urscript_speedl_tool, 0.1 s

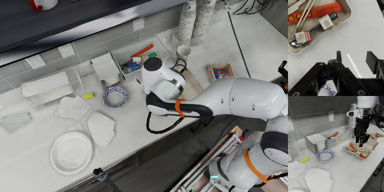R 53 941 440, 5 100 1, -6 1 -100, 47. Camera 1119, 1 89 46, 100 -1 0

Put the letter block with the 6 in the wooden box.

speedl(in_tool([0.053, -0.043, 0.119, 0.17, 0.16, -0.60]), a=5)
rq_move(119)
